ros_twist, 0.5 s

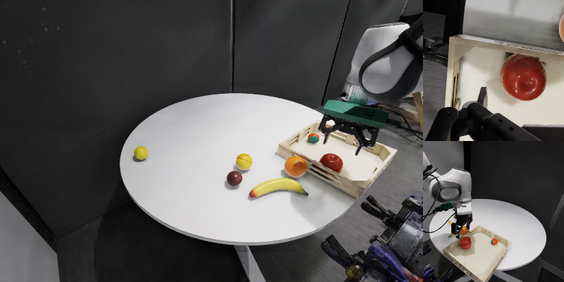R 414 -97 117, -1 0 -100, 98 21 -1, 88. Camera 207 530 533, 68 -46 -57, -58 -81 -4

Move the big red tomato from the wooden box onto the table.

twist: {linear: {x: 0.000, y: 0.000, z: -0.001}, angular: {x: 0.00, y: 0.00, z: 0.01}}
gripper: {position: 0.088}
